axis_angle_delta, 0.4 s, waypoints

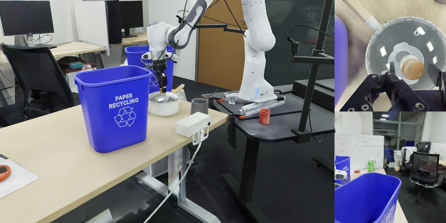R 525 -45 129, -11 0 -99, -1 100 0, 58. Camera 894 1288 593, -26 -88 -40, -96 29 -1

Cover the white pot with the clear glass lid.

position: -0.1 0.1 3.6; rotation: 0.41 0.85 0.34 0.1; gripper: 6.5
